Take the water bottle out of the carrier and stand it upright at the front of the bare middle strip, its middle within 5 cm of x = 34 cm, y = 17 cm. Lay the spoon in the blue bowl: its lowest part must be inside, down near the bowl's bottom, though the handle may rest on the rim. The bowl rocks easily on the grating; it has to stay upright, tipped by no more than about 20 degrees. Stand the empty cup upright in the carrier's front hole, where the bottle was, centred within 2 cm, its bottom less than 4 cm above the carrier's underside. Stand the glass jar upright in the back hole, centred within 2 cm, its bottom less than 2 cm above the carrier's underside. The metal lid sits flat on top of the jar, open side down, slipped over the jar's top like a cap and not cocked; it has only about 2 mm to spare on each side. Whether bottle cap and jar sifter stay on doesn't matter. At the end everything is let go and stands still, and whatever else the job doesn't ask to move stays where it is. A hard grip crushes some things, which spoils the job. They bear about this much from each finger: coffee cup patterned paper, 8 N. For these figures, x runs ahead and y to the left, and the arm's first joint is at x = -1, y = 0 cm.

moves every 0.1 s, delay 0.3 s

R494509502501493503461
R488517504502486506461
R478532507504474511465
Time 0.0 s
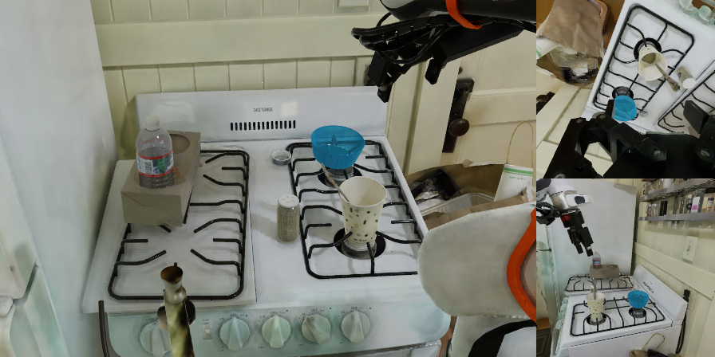C535 R554604456497596527412511454087e587543320

R470544508505466516475
R465551508505460518485
R462554508506458519494
R461553508506457519500
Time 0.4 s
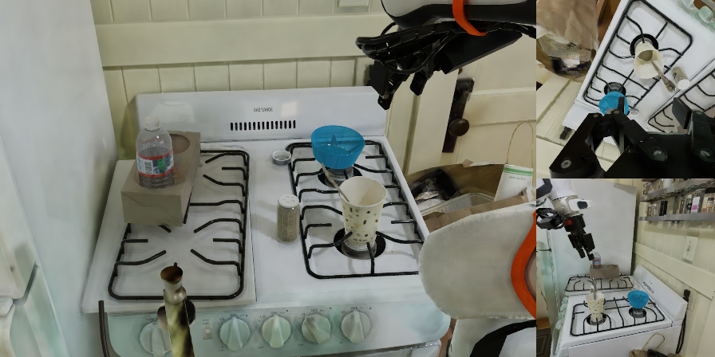C535 R552607457492596528417509445064e589543321

R461552509507457520500
R464549510507459518500
R467546511507462517500
R475535511506470513500
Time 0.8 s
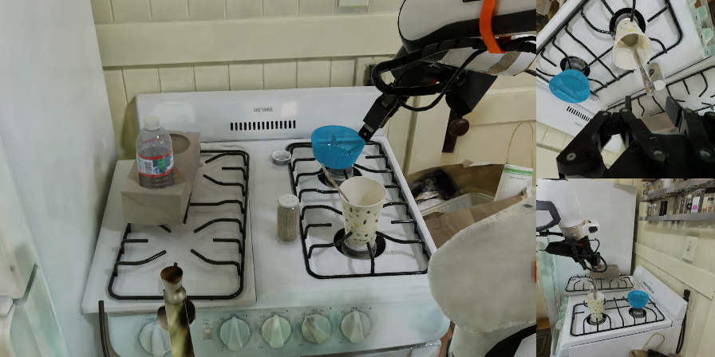C535 R542622459464590523445500416048e603541332

R482525512505478509500
R490512511504487505500
R496504510503493503500
R499500508503497502500
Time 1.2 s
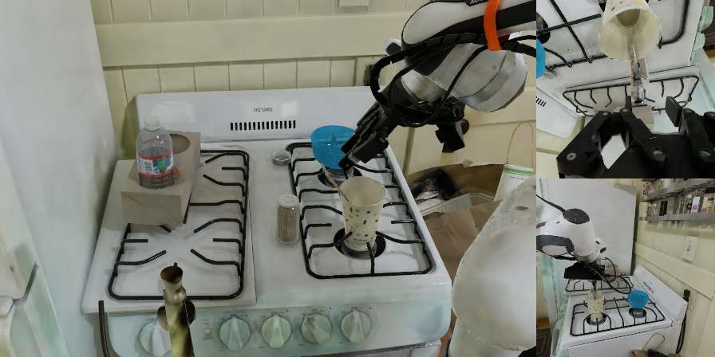C535 R531638460441580507485497401048e616540355

R500498506502499502500
R500498505
R500499504
R500499504
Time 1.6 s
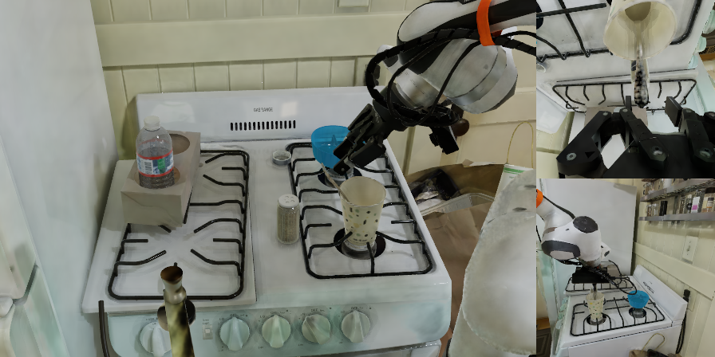C535 R530640461439579504493499400048e617540362

R500500503
hold
hold
hold
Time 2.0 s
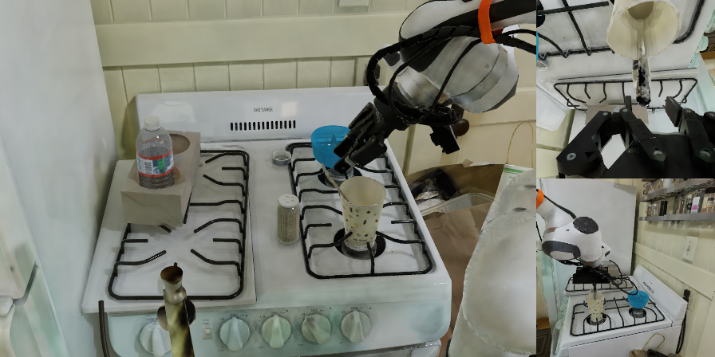C535 R530640462438578504493500400048e617540362

hold
hold
R494506500500499499500
R488513500
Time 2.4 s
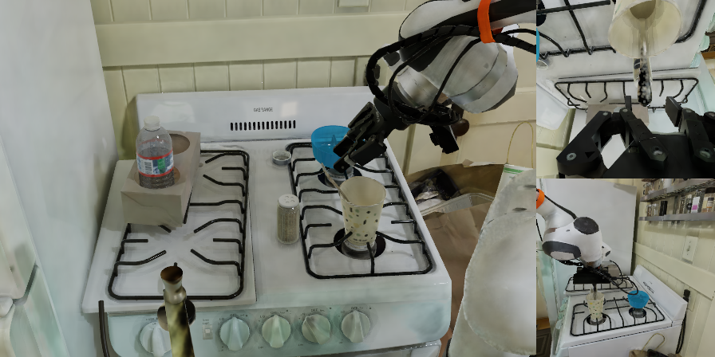C535 R529640462437578504493500400048e617540363

R483519501
R481524500500498499500
R483524500
R486521499
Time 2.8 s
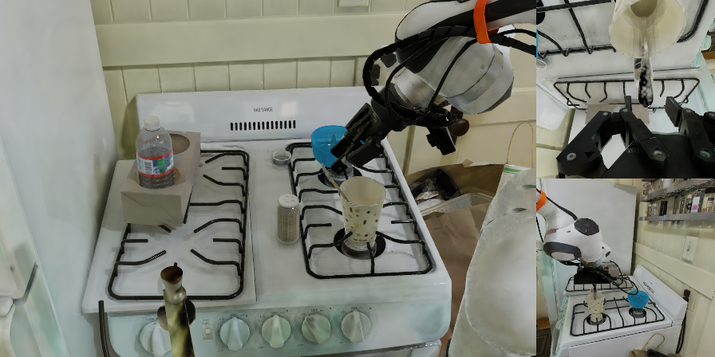C535 R528641463437578504493500400048e616539364

R492514499
R497507499
R500503499
hold
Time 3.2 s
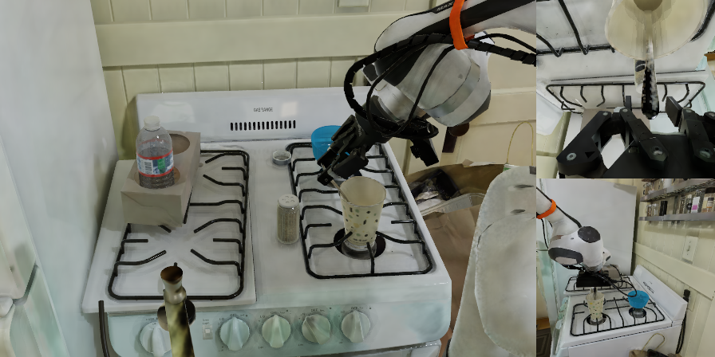C535 R523647463437578503495500400048e614538373

hold
hold
R499499499500500500460
R499499499500500500460
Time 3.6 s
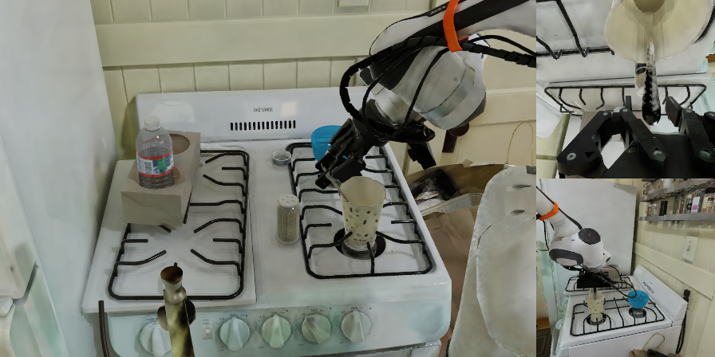C535 R522649463438579503495500400048e613537375

R499499499500500500460
R499499499500500500466
R499499499500500500476
R499499499500500500479
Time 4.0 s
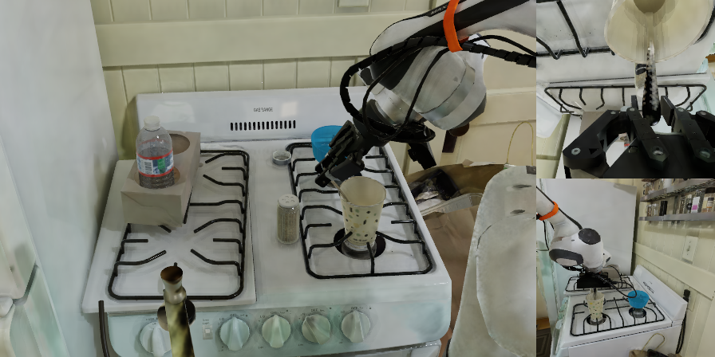C535 R522649463438579503495500400029e613537375

R499487499500500500479
R499476499500500500479
R500462499
R503453498
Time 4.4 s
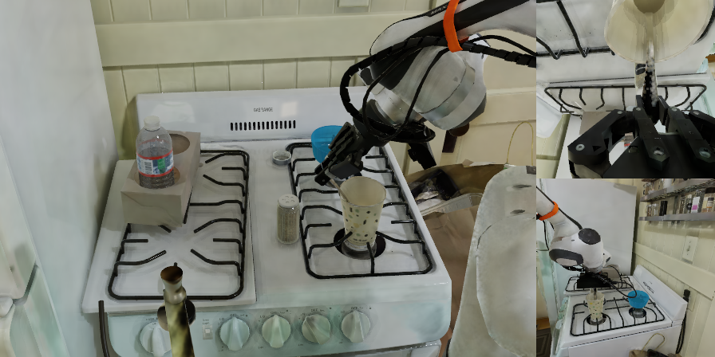C535 R522649463438579503495500400022e613537374

R505439498
R506428497
R506427511497505498490
R507431524496509496490
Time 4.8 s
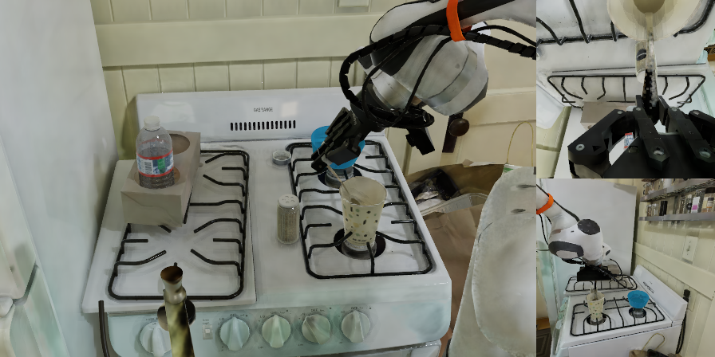C535 R520642463438578504496502400022e613537370

R506461548494516492490
R505491566493521488490
R503515580491525484490
R499528590490527483490
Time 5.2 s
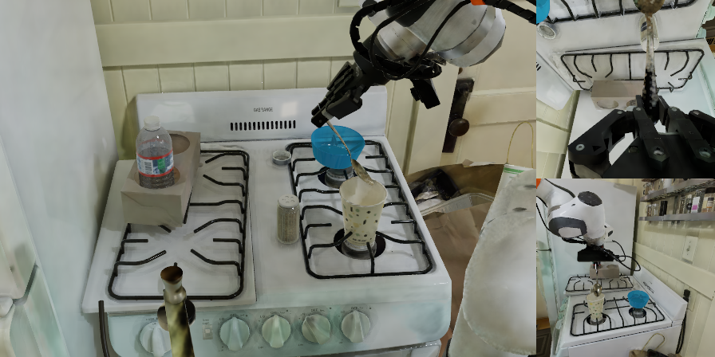C535 R520621466437577506493501400022e615538361

R496532597491528482490
R496532602491528482490
R497529604492529481490
R498528604492529481490
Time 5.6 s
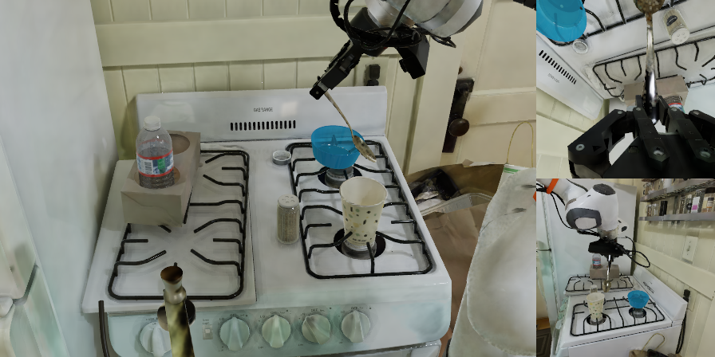C535 R520618487445582514469495405022e599532372

R497527603492528480490
R496529602491527481490
R498538591492525483490
R499547580492522485490
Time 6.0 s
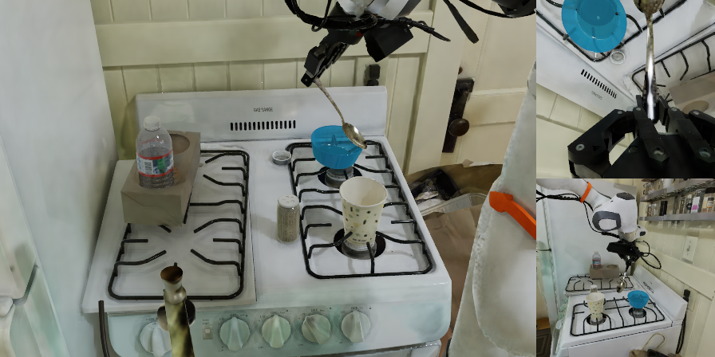C535 R519624510457588520446493416022e570528386

R501558555493515490490
R501563535494510494490
R501557519496506497490
R501547510497504499490
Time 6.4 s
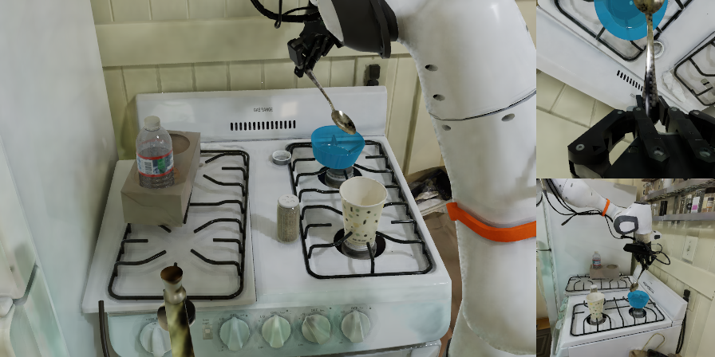C535 R517631535476594524427499432022e540542403

R500534507499503500490
R499526505
R499515505
R500508504
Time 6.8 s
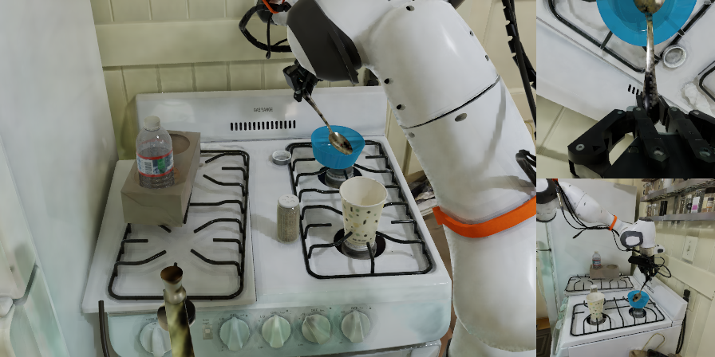C535 R518651543484596521422501437022e531554414

R500503503
R500501503
R500501503
R500501502
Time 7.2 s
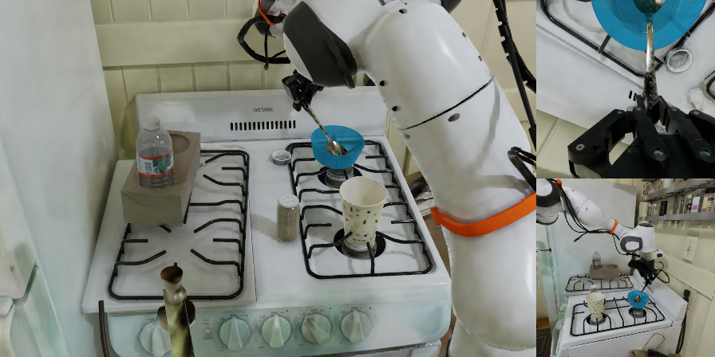C535 R518655543485596521421501438022e531556415

hold
hold
hold
hold
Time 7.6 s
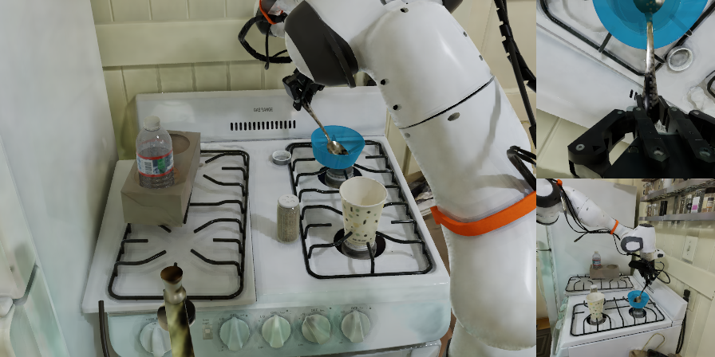C535 R518656544484596522421501438022e531556416

hold
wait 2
R500501500499500500524
R500501500499500500524
R500500500499500500523
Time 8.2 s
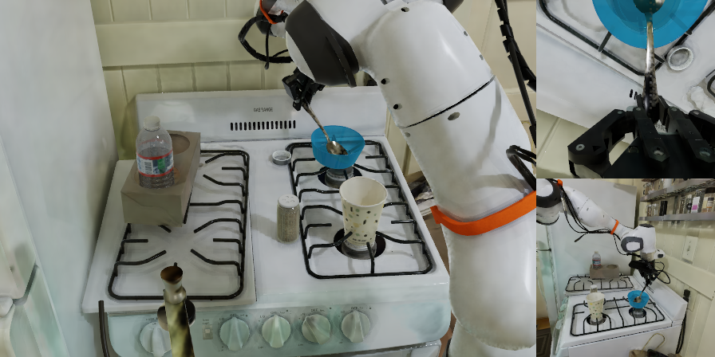C535 R518656544484596521421500438022e531556416

R500501499499500500515
R503487496499500500505
R505474493
R499458481499501499509
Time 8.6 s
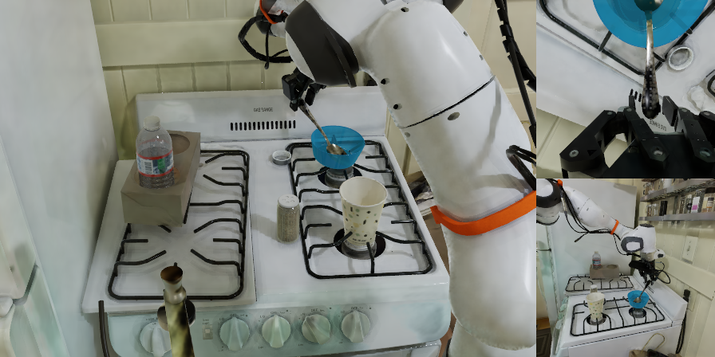C535 R518656544484596522421500438043e531556416

R492445468497501498509
R471446448496503498506
R454454431494504497500
R443465420493505497500
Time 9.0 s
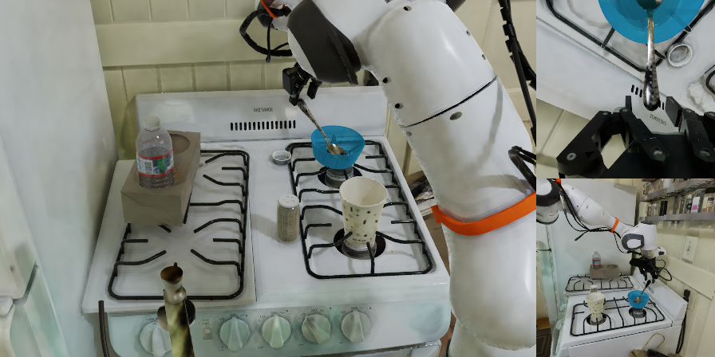C535 R518650544484596522421501438051e532554414

R440472415492505496500
R443475416492505496500
R446475418492505496500
R449474421493506496500
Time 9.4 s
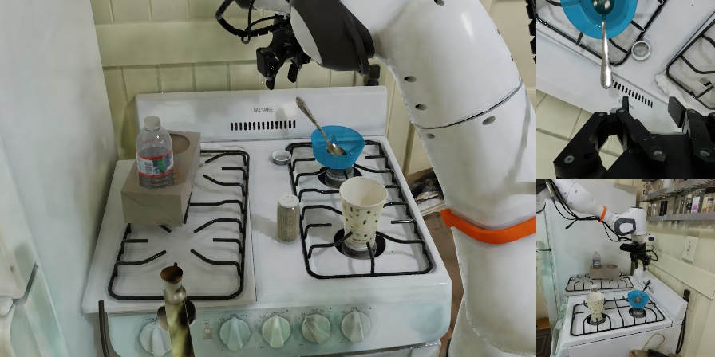C535 R503636530487597518420501440054e533546403

R450474422493506496500
R450474423493506496500
R450474425493506496500
R449472428493506496500
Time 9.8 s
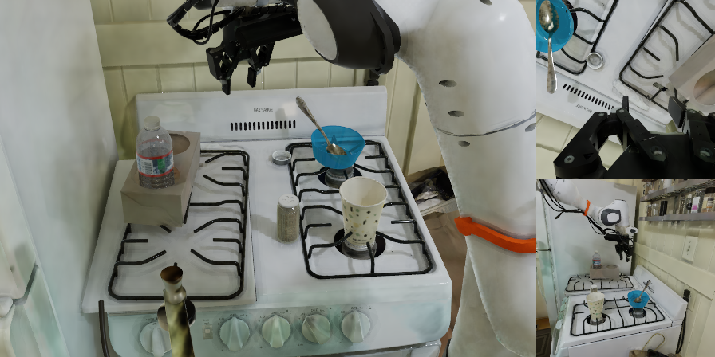C535 R484629511491599513418500443054e533540392

R448471431494506495500
R453473439495505495500
R459476447496505495500
R471482460497504495500
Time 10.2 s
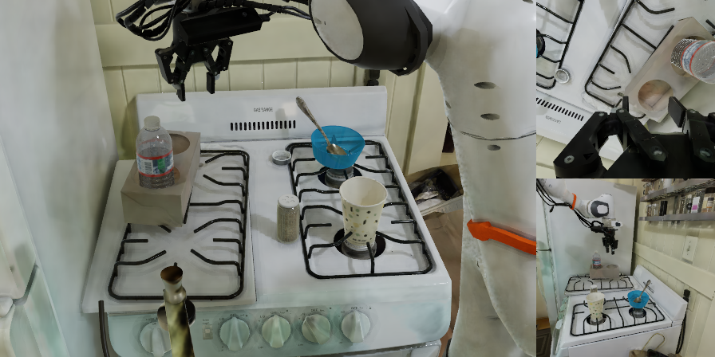C535 R464620487495600505415498447054e535537384

R480486470498504495500
R491493484500503496500
R498498494501503496500
R503501499501502496500
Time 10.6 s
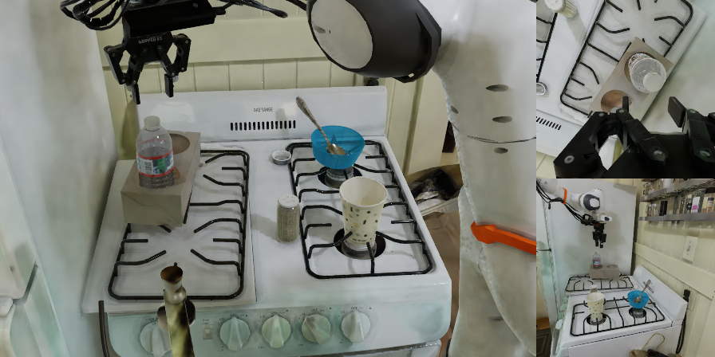C535 R449613470497600499414497449054e533537381

R505502500501502496500
R505502500501502497500
R505501501501502497500
R505501501501502497500
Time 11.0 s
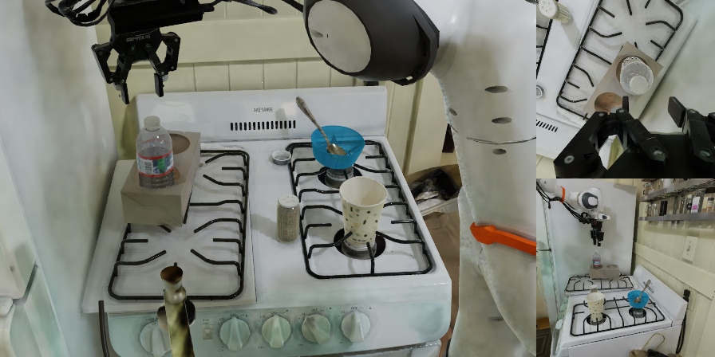C535 R447612467498600499413497450054e532538381

R503500500
hold
hold
hold
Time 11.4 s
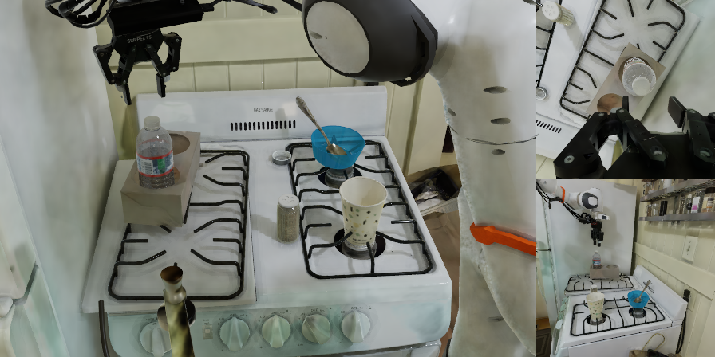C535 R448612467499600499413499451054e532538381

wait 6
R502509498
R504519497
R504529496
R504537496
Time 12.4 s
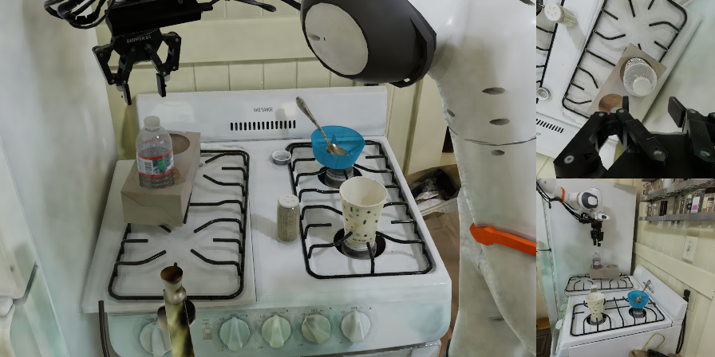C535 R448612467501600500412500452054e532538381

R502535497
R500530498
R499520498
R497511498501499503500
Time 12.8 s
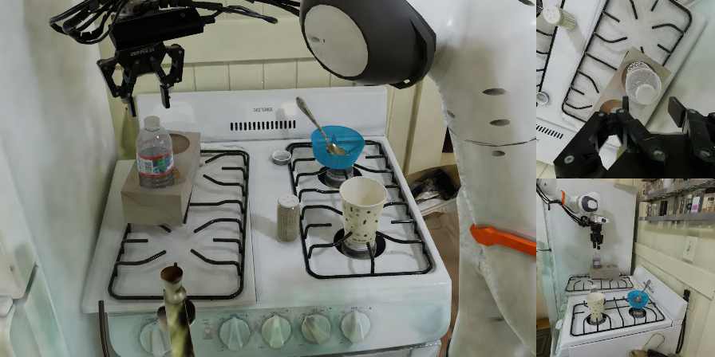C535 R449619467502600499412502452054e531538380

R497506498501499503500
R497503498501499503500
R497503498500499503500
R498503498500499503500
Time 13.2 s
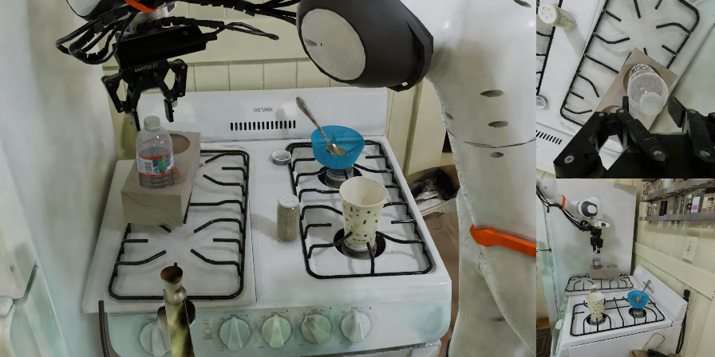C535 R450624466503600500412503452054e531539380

R499503498
R500501497
R500499497
R501497498
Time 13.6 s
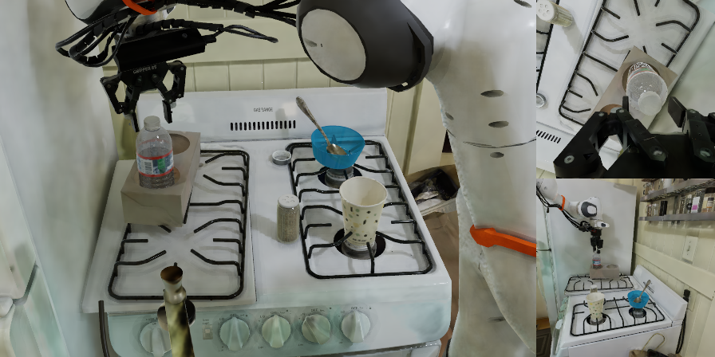C535 R449625467502600501412502452054e531539380

R501497500
R501499501
R501500502
R501502502
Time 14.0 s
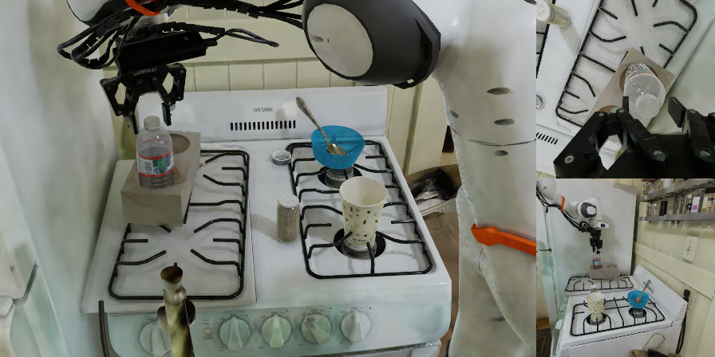C535 R449625466501600500412501452054e532538380

R500502501
hold
hold
hold
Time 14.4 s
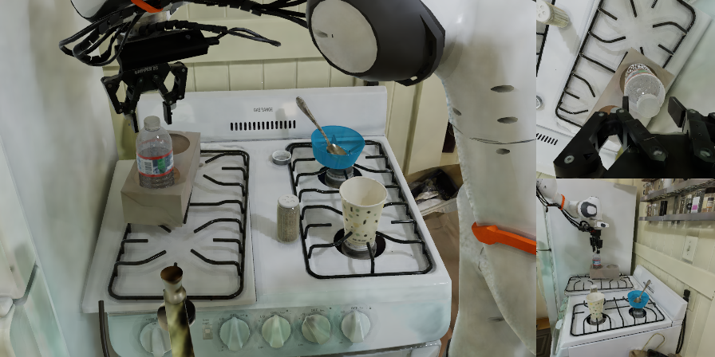C535 R449624466500600500412500452054e533538380

R500501502501500500460
R500501502501500500460
R500501502500500500460
R500500501500500500460
R500500501500500500470
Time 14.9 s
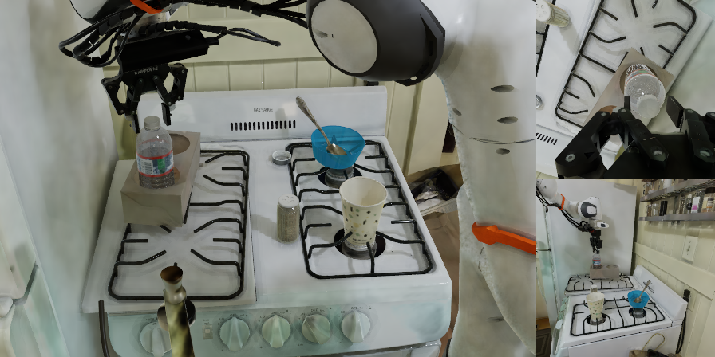C535 R449625466500600500413500452046e533538380

R499500500500500500476
R498489502500500500476
R496477503500500500476
R496460504
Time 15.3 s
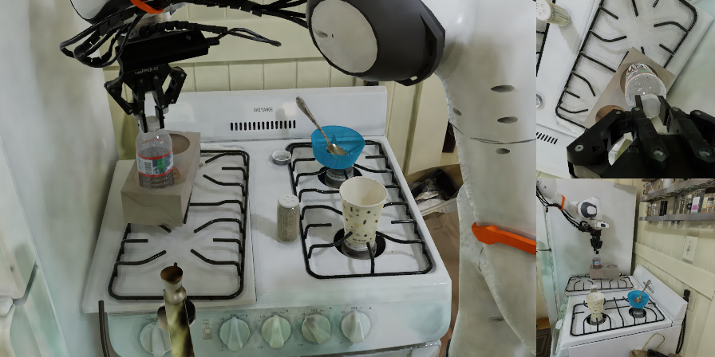C535 R449625466500600500413500451024e533538380

R496444504
R498432502
R500425499
R522438486499505499490
R542452474499510499490
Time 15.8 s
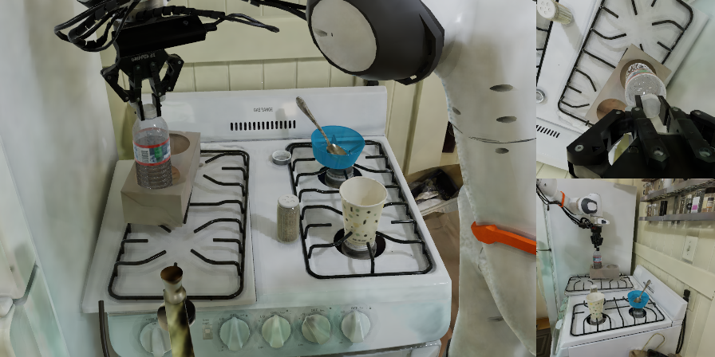C535 R448617467500600500413500451024e533537381

R563472461499514500490
R575487448498516501490
R582502439496516503490
R582513435496516506490
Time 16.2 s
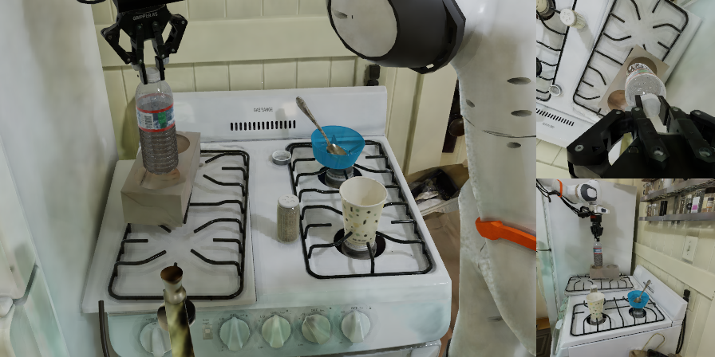C535 R454602467502600503411503454024e541534381

R578525435497516507490
R576534438498517507490
R571542443499517507490
R568548449499517506490
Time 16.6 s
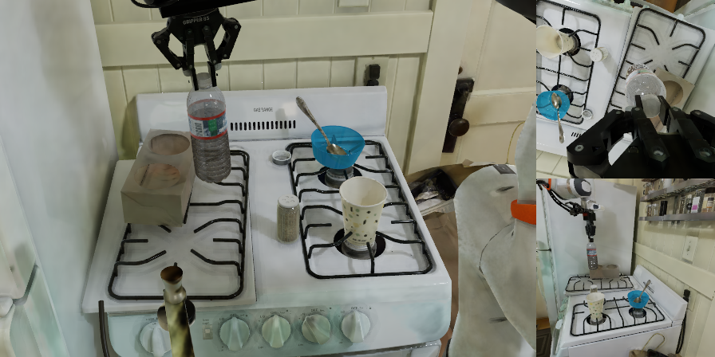C535 R477602456506600502405507469024e568528381

R554553459500514505490
R541556468500512505490
R524555480501508504490
R512553488501506503490
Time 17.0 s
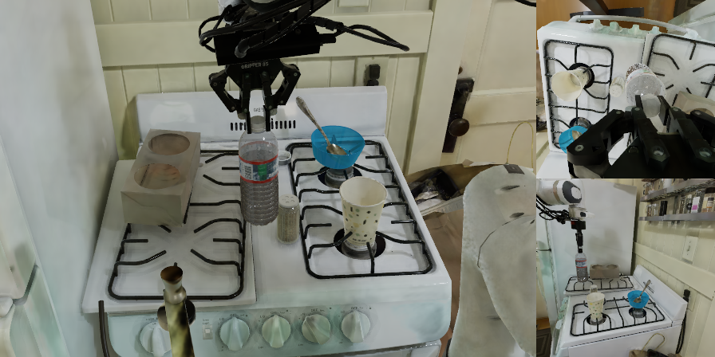C535 R498615442504600500401504483024e595530378

R505540495501505502490
R502529499500504501490
R501519504500504501490
R501515506500504501490
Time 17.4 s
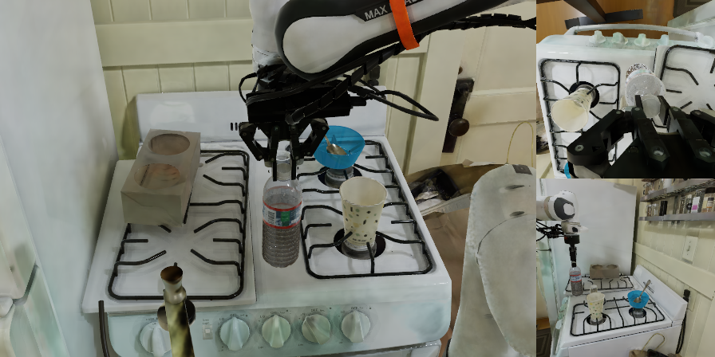C535 R506630436501600500401501488024e605533375

R502509507500504500490
R502505507500504500490
R502501507500504500490
R503501507500504500490
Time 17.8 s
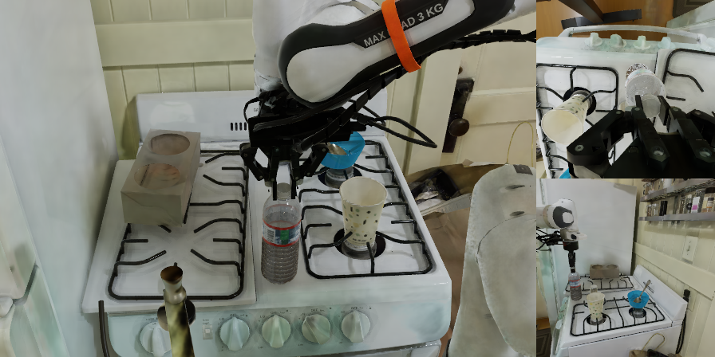C535 R506638434500600500401500488024e603533375

R503501507500504500490
R503501507500504500490
R502501506500504500490
R502501504
R501501503
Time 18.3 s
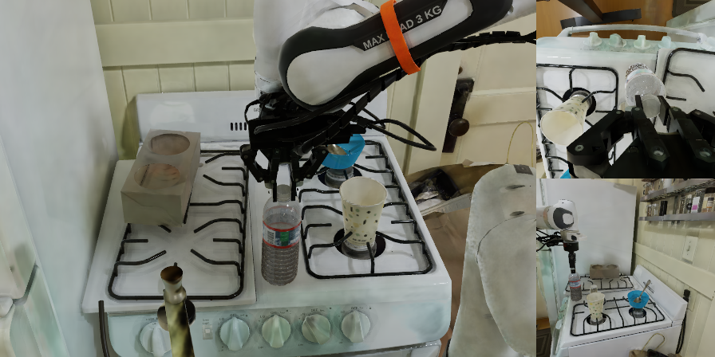C535 R506639434500600500401500489024e603533375

R501501502
hold
hold
hold
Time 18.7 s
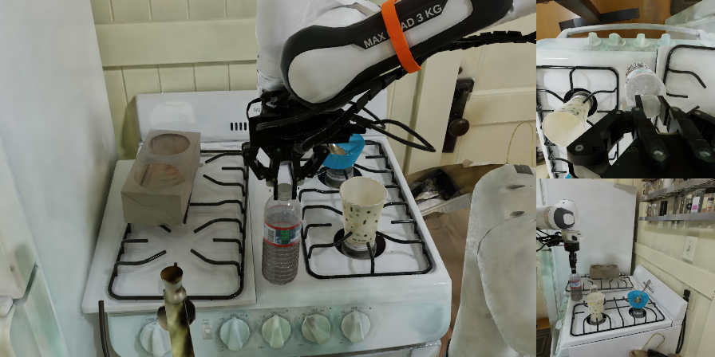C535 R506639435499600500400499492024e603533375

hold
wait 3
R500501500500499499540
R500501499500499499540
R500501499500500499540
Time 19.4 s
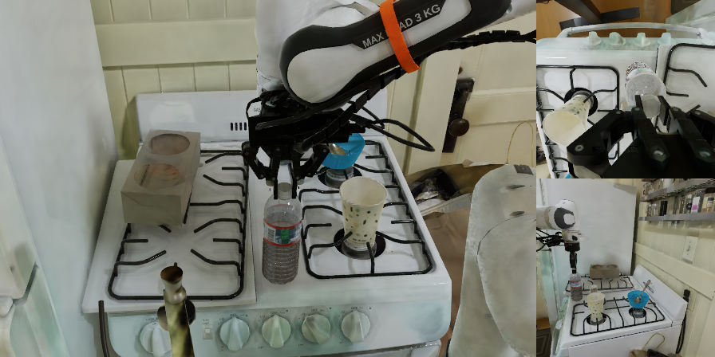C535 R506639436499600500400499492024e603532375

R499500498499500500532
R499484498499500501522
R498467498499500501513
R500471510498500501500
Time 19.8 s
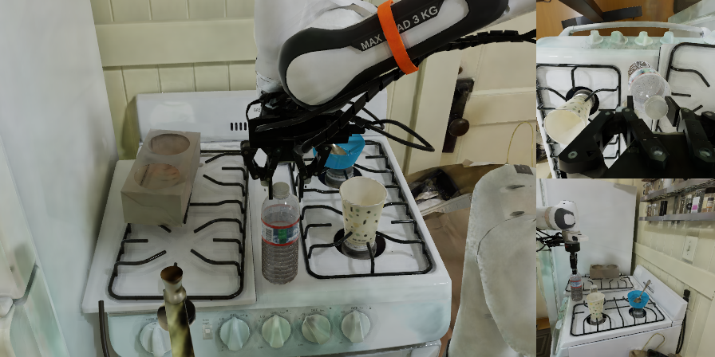C535 R507640436501600501400501492048e602532375

R502479521496500501500
R505512536493500501500
R507541548490499500500
R505558553490499500500
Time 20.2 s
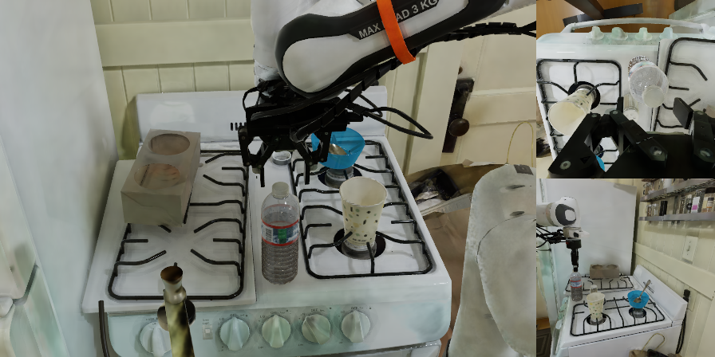C535 R506635439501600502400501493066e601532375

R501563554492499499500
R496550545495498498500
R493537536497498497500
R491520524499498498500
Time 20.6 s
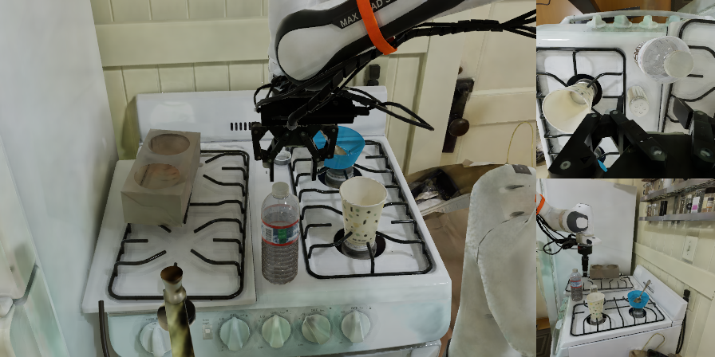C535 R510644452499600493400498494066e591530380

R490509514
R491502506
R491498501499498502500
R492497498498499503500
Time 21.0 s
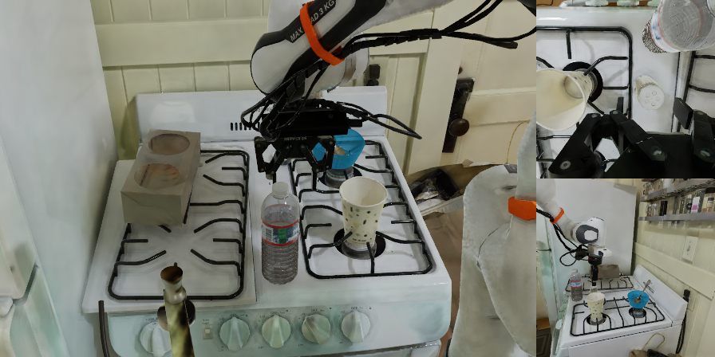C535 R511656462502600490400502494066e570528384

R491496497498499504500
R493497497498499503500
R495498497
R497499497
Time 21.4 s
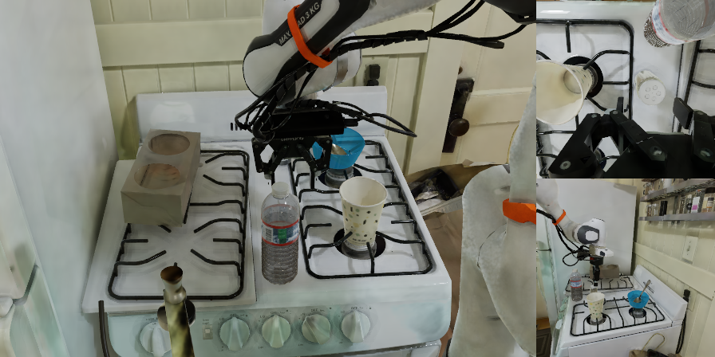C535 R511656463503600491400503493066e566528384

R499499497
R500499498
R501499498
R501499498
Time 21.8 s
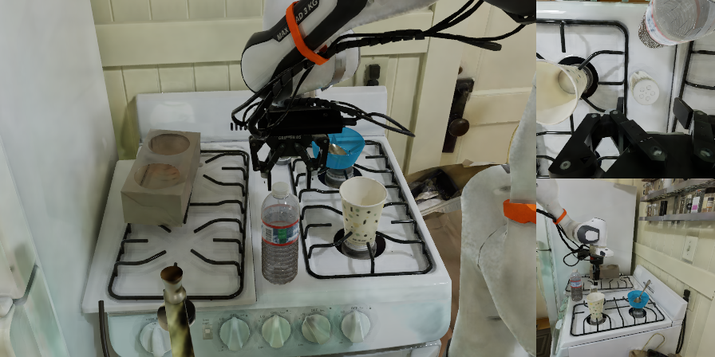C535 R509656463501600490400500492066e566528384

R501499498
hold
hold
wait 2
R500509499
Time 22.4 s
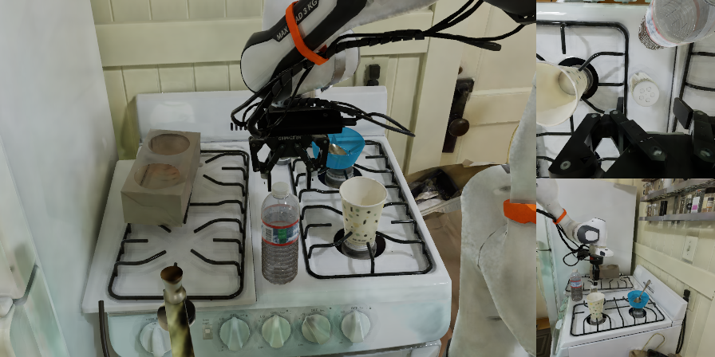C535 R509656462501599490400501492066e566528384

R500520498
R500531497
R502541498
R503541501503500498500
R504538503503499497500
R503528504503499497500
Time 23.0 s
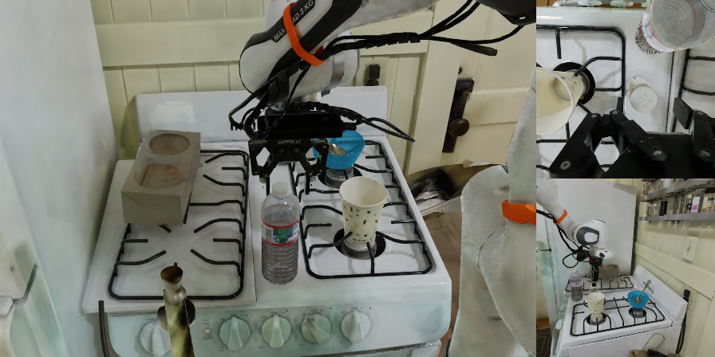C535 R508659461499599487400498492066e564528384

R503519505503499498500
R503513506503500498500
R502509506503500499500
R501507506
